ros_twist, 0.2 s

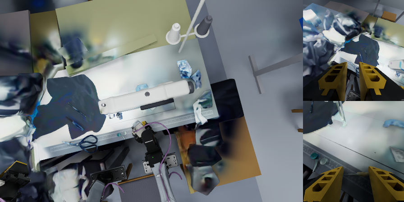R 247 -91 44, 62 32 -71, 45 -89 -1, 50. L 240 333 401, 64 30 -70, 43 -90 0, 22. Camera 309 -182 952, 8 -2 -100, -24 -97 0

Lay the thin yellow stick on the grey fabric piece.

right_twist: {linear: {x: -0.021, y: 0.110, z: 0.001}, angular: {x: -0.05, y: 0.07, z: 0.22}}
right_gripper: {position: 0.009}
left_twist: {linear: {x: 0.000, y: 0.000, z: 0.000}, angular: {x: 0.00, y: 0.00, z: 0.00}}
left_gripper: {position: 0.022}
